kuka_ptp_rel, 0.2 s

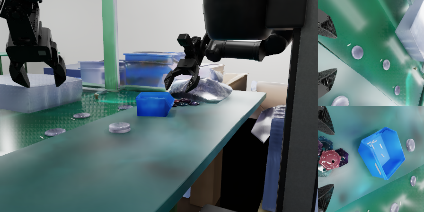R joints 17 -14 -15 -111 26 3 92, 292 -203 51, 12 70 -71, 98 -18 0, 92. L joints -52 99 -84 -109 58 4 -28, 388 373 152, 45 -54 -71, -77 -64 0, 60. Camera -196 867 257, 45 -86 -22, -88 -47 0

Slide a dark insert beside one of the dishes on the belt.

R: PTP_REL {A1 -0.18, A2 -0.18, A3 0.45, A4 1.72, A5 0.08, A6 -1.09, A7 -0.89}
R: GRIP(59.9)
L: GRIP(60.3)
